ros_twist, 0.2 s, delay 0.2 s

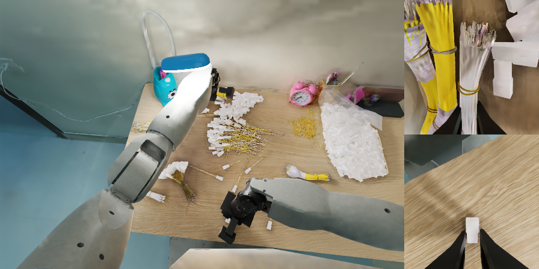R 221 -34 23, -20 20 -96, 52 85 7, 15. L 742 25 16, 30 -7 -95, -93 21 -31, 15. Base. Head 0 63. Camera 161 58 762, 45 0 -89, 0 -100 0

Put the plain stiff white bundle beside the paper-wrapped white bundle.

right_twist: {linear: {x: -0.041, y: 0.009, z: 0.074}, angular: {x: 0.01, y: 0.02, z: 0.02}}
right_gripper: {position: 0.025}
left_twist: {linear: {x: -0.018, y: -0.026, z: 0.047}, angular: {x: -0.05, y: -0.13, z: -0.02}}
left_gripper: {position: 0.000}
cmd_vel: {linear: {x: 0.000, y: 0.000}, angular: {z: 0.00}}
head: {pan: 0.00, tilt: 0.00}
